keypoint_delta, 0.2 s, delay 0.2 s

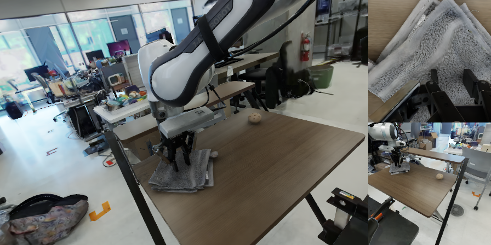R -80 345 471, 0 100 -4, -84 -3 -54, 40. Camera 381, -8 40 91, 98 20 0

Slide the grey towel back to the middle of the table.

R503502509503499512494501509
